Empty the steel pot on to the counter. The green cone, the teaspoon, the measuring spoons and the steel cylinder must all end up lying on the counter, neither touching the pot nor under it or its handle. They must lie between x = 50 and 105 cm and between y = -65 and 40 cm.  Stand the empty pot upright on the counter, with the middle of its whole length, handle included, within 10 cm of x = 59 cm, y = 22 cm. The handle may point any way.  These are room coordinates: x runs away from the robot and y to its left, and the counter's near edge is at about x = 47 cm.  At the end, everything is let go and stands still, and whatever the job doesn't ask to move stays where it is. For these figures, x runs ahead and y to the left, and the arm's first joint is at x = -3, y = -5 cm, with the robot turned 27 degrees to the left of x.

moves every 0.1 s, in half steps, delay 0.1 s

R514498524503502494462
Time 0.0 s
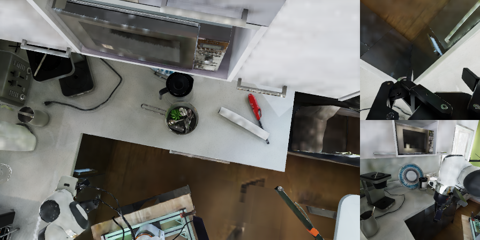C582 R375823214489599512414497449088e457739114

R530496547505504488462
R545494572508506480465
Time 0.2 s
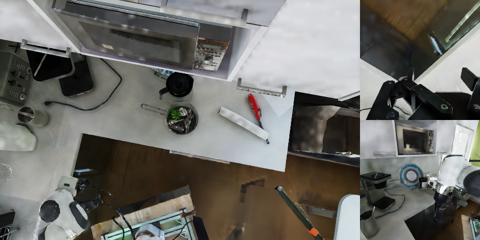C582 R376823215491599513414499449076e457739114

R553490590508508477475
R550490593509508476484
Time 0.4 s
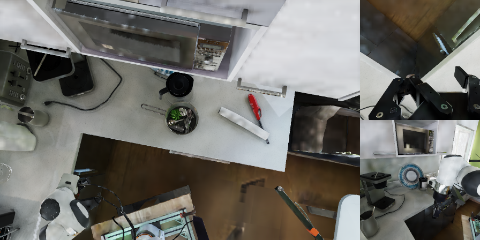C582 R379823219494599516414503450062e456739115

R549490594507508474493
R549490591506510473500
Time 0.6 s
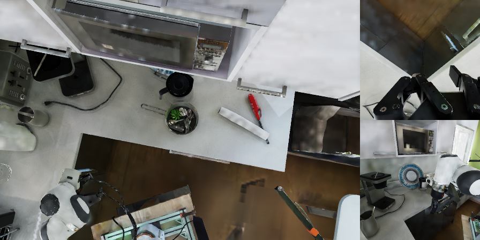C582 R384823227501598519413510451050e453738118

R550488593507510471500
R534488567503508479500
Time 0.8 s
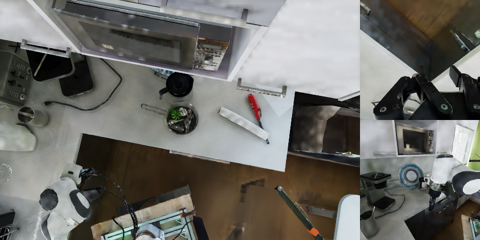C582 R388822233508597521413517453050e451737122

R535490568505508477500
R541488571506508476500
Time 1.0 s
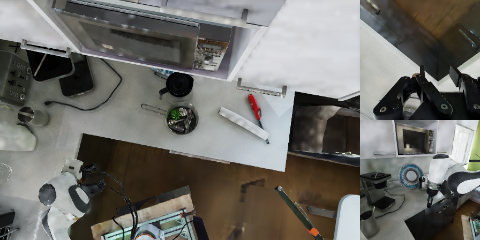C582 R391822238512597522414521454050e449736125

R550488581510510471500
R555488588510512468500
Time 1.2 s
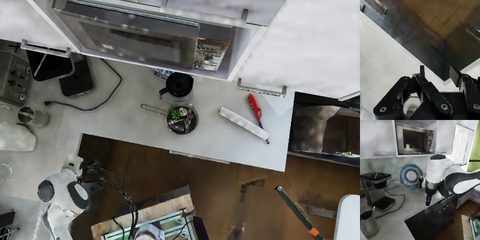C582 R395822243518595525415528456050e447736128

R556490593510512468500
R555492594510512468500
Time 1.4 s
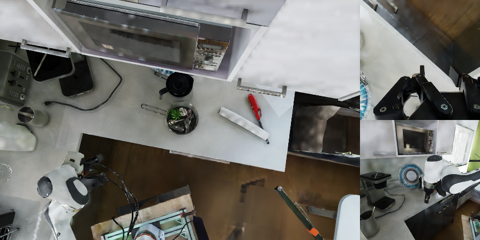C582 R399822249526593527416536459050e445736131

R555494594510512468500
R556494593511512467500
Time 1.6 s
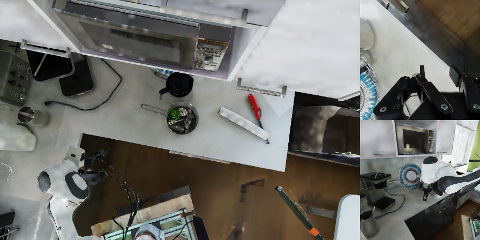C582 R404822255534589529418543462050e443736136

R555494588511512467500
R555496588513514466500
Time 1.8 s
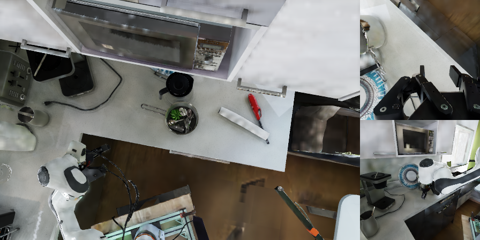C582 R408822261542585531422551465050e442736141

R556496590513514466500
R550496581511512467500
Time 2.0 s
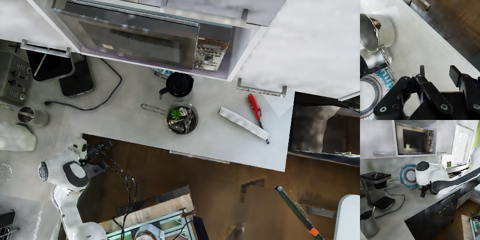C582 R413822266550580533426559469050e441736146

R553500581513514466500
R556500581514514464500
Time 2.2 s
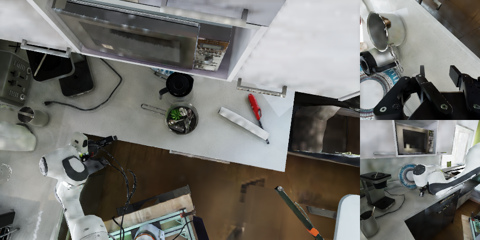C582 R417822272557575534430566472050e440737151

R544500570513512471500
R547504570514512467500
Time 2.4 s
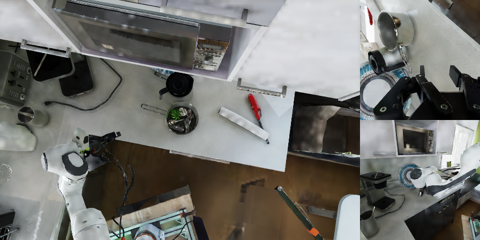C582 R421823276564568535436573476050e439738157

R554504574515514463500
R541500559514512470500
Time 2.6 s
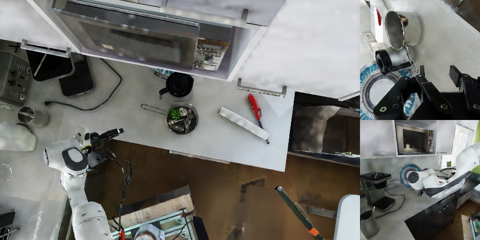C582 R425824280571561536442579480050e438740162

R541508559516512468500
R546508559517514464500
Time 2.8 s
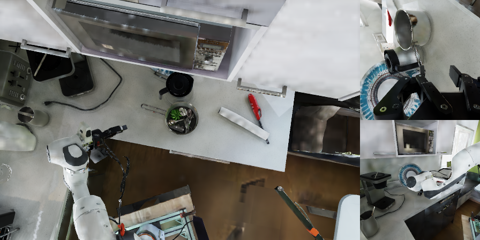C582 R429825284576555536448584483050e437742166

R536502547513510471500
R534508545514512470500
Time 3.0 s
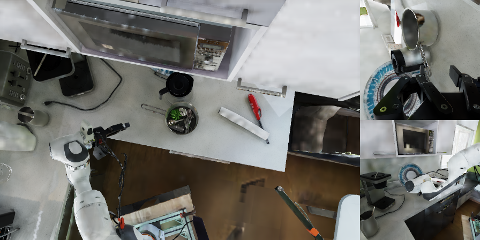C582 R433826287581546536455588487050e436744171

R531506543514510470500
R530504538516510471500
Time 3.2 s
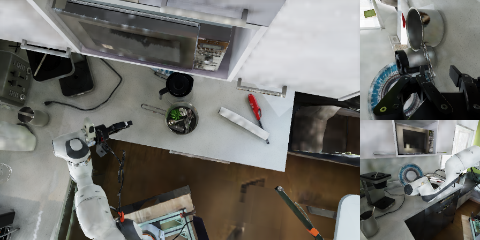C582 R436827290585540535461592491050e435746175

R525506534514510473500
R524506530513510474500
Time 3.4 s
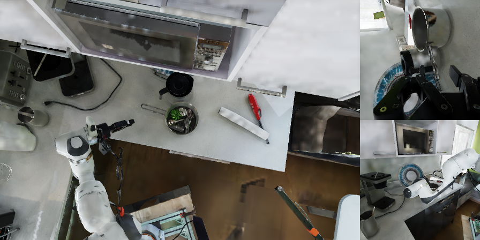C582 R438828292588533535467594494050e434748179

R519502526512508475500
R517500523512508478500
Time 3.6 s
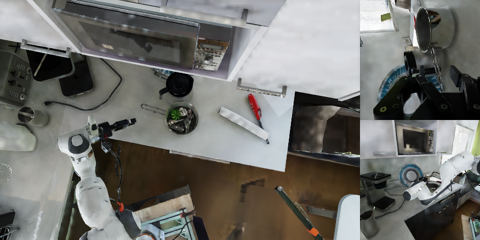C582 R440830293590527534472596496050e433751182

R512498519511506483500
R511496518509506484500
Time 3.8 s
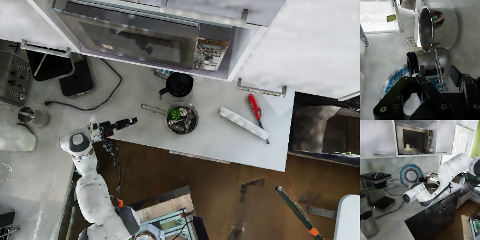C582 R441831294592523533477597498050e432752184

R511496515509506484500
R511496515511506483500
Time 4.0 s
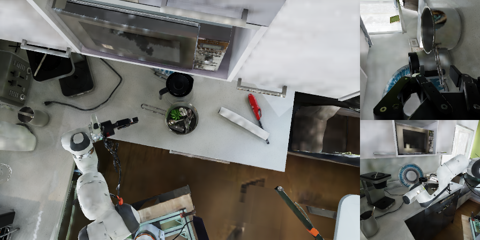C582 R442831294593519532480598499050e431754185

R508496515511504485500
R503496514508504488500
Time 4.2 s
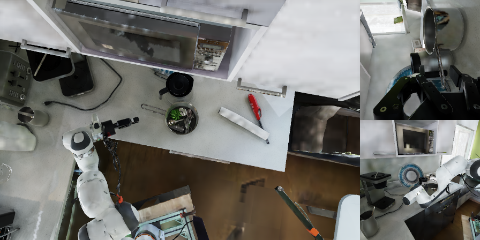C582 R443831295593517532482598501050e431755186

R500492511507502493500
R498488509504502496500
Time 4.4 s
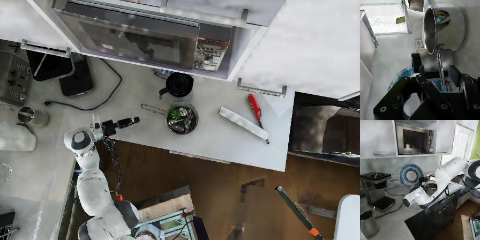C582 R444832295594515532484599502050e430756187

R498486509506502497500
R499486507506502497500
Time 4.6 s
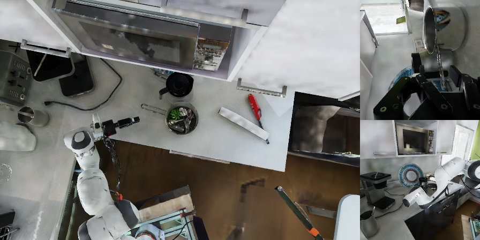C582 R444832295594514532484599502050e430756188

R497490506
R499496504
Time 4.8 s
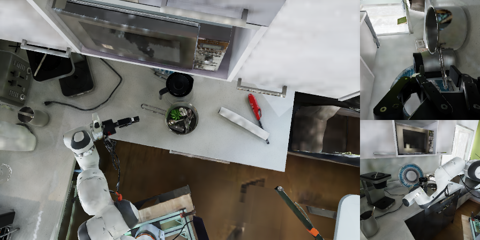C582 R444831296594513532485599504050e430756188

hold
hold
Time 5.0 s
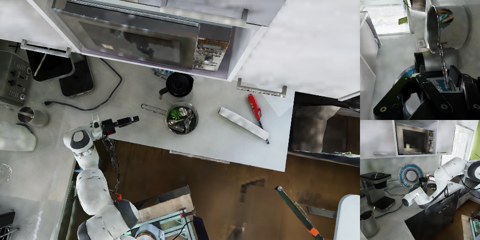C582 R443830296594512531486599504050e429756188

hold
hold
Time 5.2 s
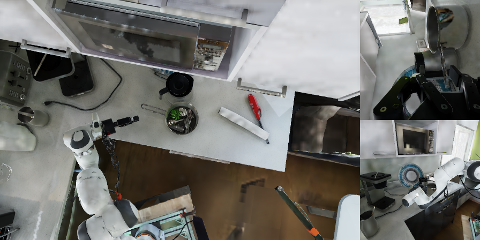C582 R443831296594512531486599504050e429757188

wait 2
R513510507
R527524512
R548540522
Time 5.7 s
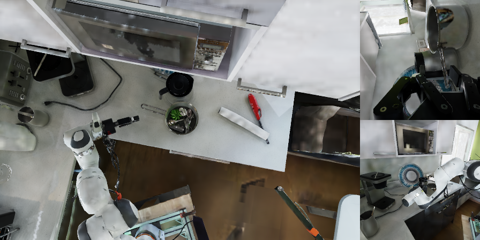C582 R444831296594512531486599505050e429757189

R564556531
R554550530
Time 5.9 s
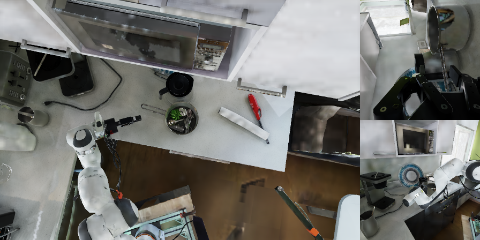C582 R448833298595510531488599505050e430758190

R562552533
R565548536497498506500
